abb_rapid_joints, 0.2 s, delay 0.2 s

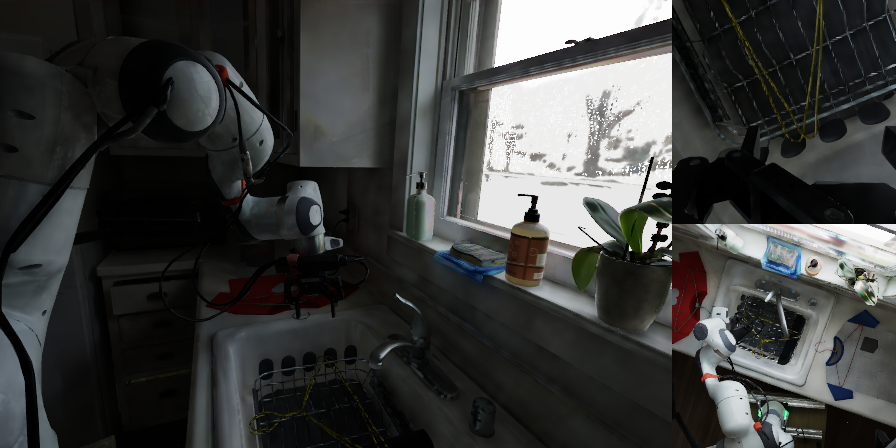R joints 4 17 23 -118 -22 130 -6, 534 221 100, 5 -16 -99, -74 66 -14, 88. Camera 130 -426 517, 56 80 -22, 82 -57 3
MoveAbsJ [3.7,17.4,22.8,-117.6,-22.0,130.0,-6.3], vmax, fine, tool0;
g_MoveTo 87.5;

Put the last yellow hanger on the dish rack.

MoveAbsJ [3.5,17.7,23.0,-117.1,-20.8,129.7,-7.6], vmax, fine, tool0;
g_MoveTo 87.2;
